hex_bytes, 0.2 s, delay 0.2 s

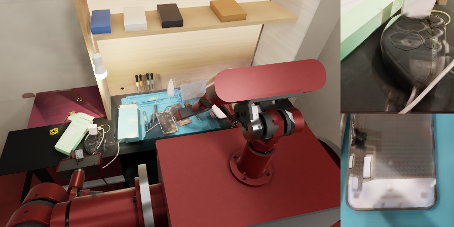R 78 908 823, -23 83 50, 91 1 41, 92. L -369 880 585, -18 39 90, 98 -2 20, 92. Camera 962, 0 74 68, 100 0 0

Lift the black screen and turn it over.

8078077FF800800800011800800800800800800011
